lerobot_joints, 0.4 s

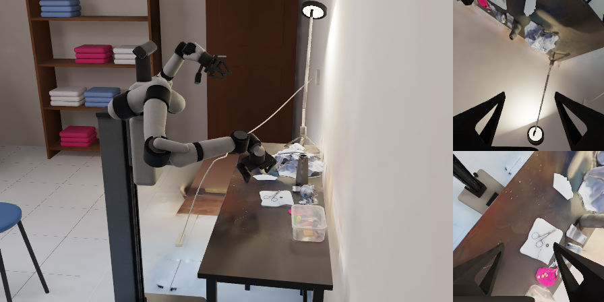R joints -23 55 -26 -120 -14 -5 -80, 431 -106 109, -3 43 -90, 79 57 24, 89. L joints 43 71 128 -141 28 -37 -88, 278 252 420, 81 1 -59, -31 86 -40, 89. Camera 494 -1752 807, -10 93 -34, 99 11 0
{"right_j1.pos": -22.9, "right_j2.pos": 54.6, "right_j3.pos": -25.9, "right_j4.pos": -119.8, "right_j5.pos": -13.7, "right_j6.pos": -4.9, "right_j7.pos": -80.2, "right_grip.pos": 99, "left_j1.pos": 42.7, "left_j2.pos": 71.1, "left_j3.pos": 127.5, "left_j4.pos": -140.7, "left_j5.pos": 28.1, "left_j6.pos": -37.3, "left_j7.pos": -88.1, "left_grip.pos": 99}

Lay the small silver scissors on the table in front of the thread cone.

{"right_j1.pos": -33.4, "right_j2.pos": 42.5, "right_j3.pos": -35.0, "right_j4.pos": -108.0, "right_j5.pos": -9.8, "right_j6.pos": 19.7, "right_j7.pos": -74.6, "right_grip.pos": 99, "left_j1.pos": 42.7, "left_j2.pos": 71.1, "left_j3.pos": 127.5, "left_j4.pos": -140.7, "left_j5.pos": 28.1, "left_j6.pos": -37.3, "left_j7.pos": -88.1, "left_grip.pos": 99}
